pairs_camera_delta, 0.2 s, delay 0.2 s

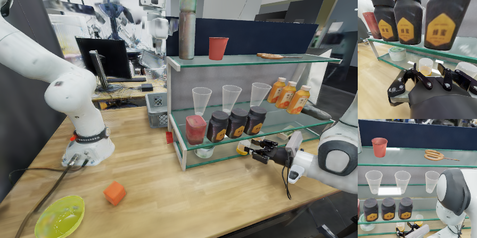R 335 124 662, -67 -22 71, 73 -37 58, 72. Camera 537, 3 -84 -55

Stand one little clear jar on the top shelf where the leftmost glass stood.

position x=-16 y=-1 z=+22 rotation rx=-1.1 ry=+0.3 rz=+0.1 grip=-1
